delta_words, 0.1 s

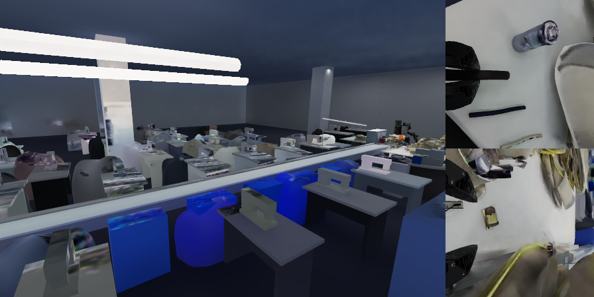R 5624 1263 6516, -68 47 -56, -63 0 78, 65. L 6416 1306 7027, -7 78 -62, -99 0 11, 13. Camera 1355, 0 21 98, 100 0 0

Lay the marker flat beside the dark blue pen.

R left 5 down 8 near 7 ccw 1 open 1 L left 2 down 15 away 1 tipaway 0 close 13
